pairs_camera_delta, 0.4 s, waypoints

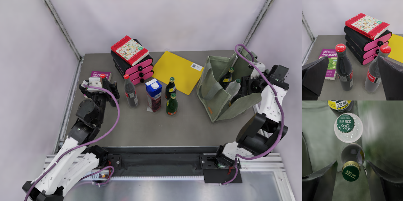R 490 -52 920, -8 -19 98, 99 -13 5, 52. L -207 -78 781, 0 -90 44, 100 -1 -3, 85. Camera 959, -4 -49 -87

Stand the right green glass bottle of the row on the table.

R: position x=+0 y=-1 z=+2 rotation rx=+0.8 ry=-0.2 rz=-0.5 grip=+1 | L: position x=+0 y=+0 z=+0 rotation rx=+0.0 ry=-0.1 rz=+0.0 grip=+1
